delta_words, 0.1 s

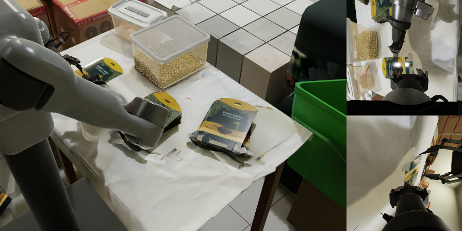R -293 1025 1200, -8 50 86, -45 -79 42, 0. L -391 992 1175, 29 92 25, -71 38 -59, 80. Camera 1033, 0 71 70, 100 0 0

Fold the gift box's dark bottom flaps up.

R right 2 down 17 near 11 tipnear 2 L left 4 down 3 away 2 tipaway 0 close 6
